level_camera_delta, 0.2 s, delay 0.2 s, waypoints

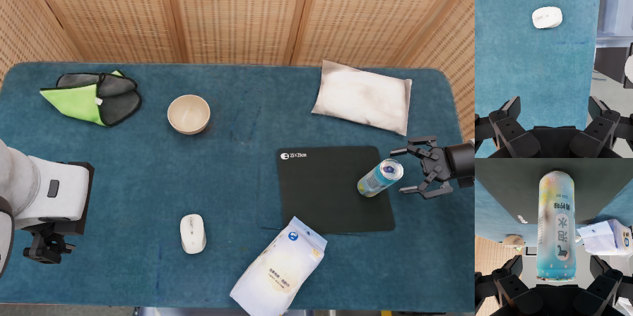R 393 735 263, -91 40 -6, 6 0 -100, 85. L -267 556 111, -1 100 1, 0 1 -100, 85. Camera 868, 1 93 37, 100 -2 0

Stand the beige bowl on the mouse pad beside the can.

R500448501500500500501
